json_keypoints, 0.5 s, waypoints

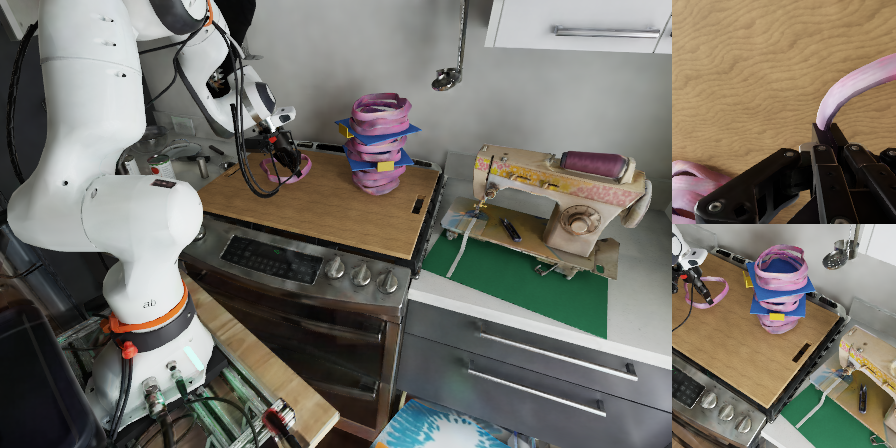R 570 266 120, 27 -27 -92, 5 96 -27, 6. Camera -78 -518 646, 59 56 -59, 68 -73 -2
{"arm": {"points": [537.3, 298.7, 230.6, 569.7, 253.4, 123.5, 571.0, 278.1, 116.5]}}

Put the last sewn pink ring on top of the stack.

{"arm": {"points": [526.3, 294.3, 244.3, 556.0, 252.5, 135.4, 556.6, 271.7, 130.0]}}
